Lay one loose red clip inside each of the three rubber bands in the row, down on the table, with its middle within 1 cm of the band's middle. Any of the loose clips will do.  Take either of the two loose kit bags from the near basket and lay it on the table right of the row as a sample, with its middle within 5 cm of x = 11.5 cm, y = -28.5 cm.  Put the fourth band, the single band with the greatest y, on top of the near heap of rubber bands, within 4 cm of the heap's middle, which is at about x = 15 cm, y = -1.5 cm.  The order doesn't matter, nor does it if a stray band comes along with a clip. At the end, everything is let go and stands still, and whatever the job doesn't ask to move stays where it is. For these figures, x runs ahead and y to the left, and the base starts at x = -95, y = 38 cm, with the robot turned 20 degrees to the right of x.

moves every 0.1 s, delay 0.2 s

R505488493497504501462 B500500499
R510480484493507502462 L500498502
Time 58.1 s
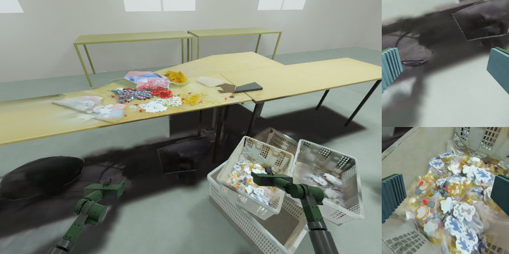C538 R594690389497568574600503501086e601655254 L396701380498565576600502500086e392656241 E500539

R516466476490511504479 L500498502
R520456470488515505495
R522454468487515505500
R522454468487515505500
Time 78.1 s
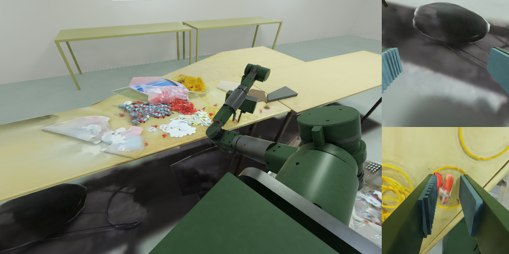C541 R564648429500600500585500447028e524615369 L324702264446566553572503570086e418657162 E455542

hold
hold
R499488502500500500513
R497475505500500500513
R483482523
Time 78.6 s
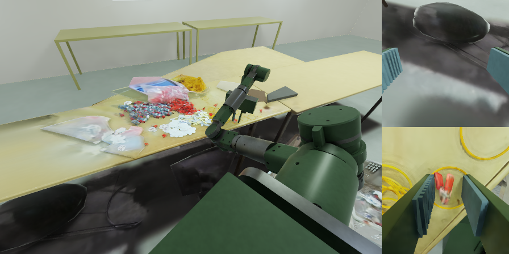C541 R563646429499600500585501447036e523612370 L324702264446566553572503570086e418657163 E455542

R470492540
R465496546
R465497546
R465498545e513478519
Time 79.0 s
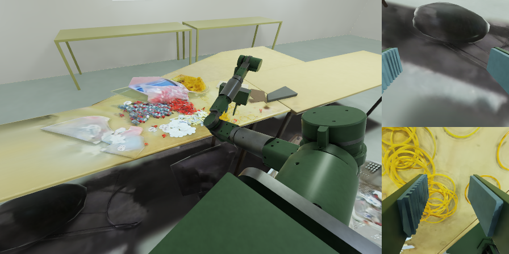C541 R552641444499600500585501447040e522603376 L324702264446566553572503570086e418657162 E455542

R467498544e521478521
R478499531
R487498520500499499500
R493499510
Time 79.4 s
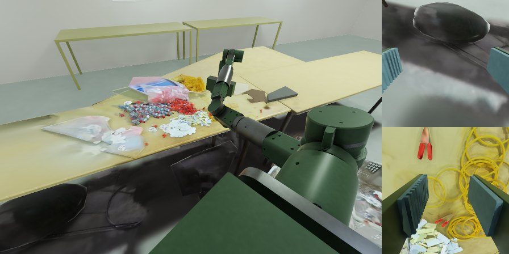C541 R539640461499600500585501448040e526594382 L324702264446566553572503570086e418657162 E455542

R498499502e505501502
Re505504501
hold
hold
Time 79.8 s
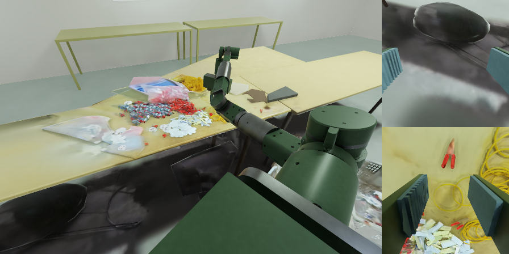C541 R537639464500600500586500448040e528590385 L324702264446566553572503570086e418657162 E455542

hold
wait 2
R505505507500509500490
R510509514500517501490
R509513512500513501500
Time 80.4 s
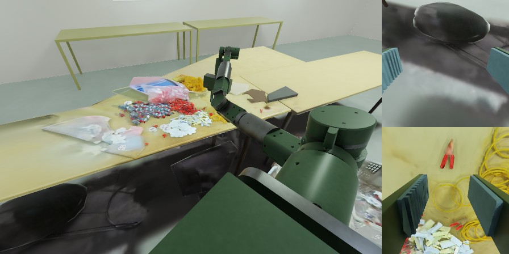C541 R537640464500600500584500446037e529590385 L324702264446566553572503570086e418657162 E455542

R506517508500508500500
R503515503500504500500e513510501
R502510500e511512500
R501505500500500499469
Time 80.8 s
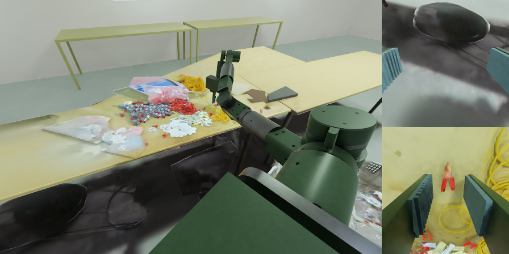C541 R540646469499600501573501432031e534590387 L324702264446566553572503570086e418657162 E455542

R500502500500500499469
R500500500500500500486
R500500500500500500486
R500500500500500500486
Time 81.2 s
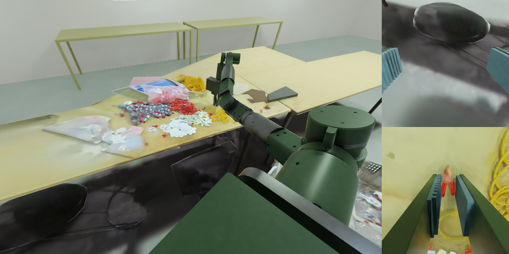C541 R540648469499600500573501432015e536592387 L324702264446566553572503570086e418657162 E455542

R501485499500497500490
R502471498500493500490
R517471483500489500490
R533476467500486500490
R540489460500486500490e518544486
R544500456500487500490e529549485
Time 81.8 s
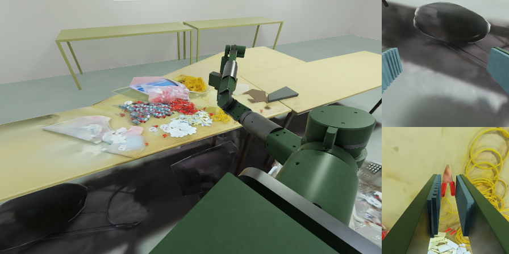C541 R547637463500600501581501442015e536594386 L324702264446566553572503570086e418657162 E455542

R546503454500488499490
R546503454500488500490
R539510462500489500490
R531517470500491499490
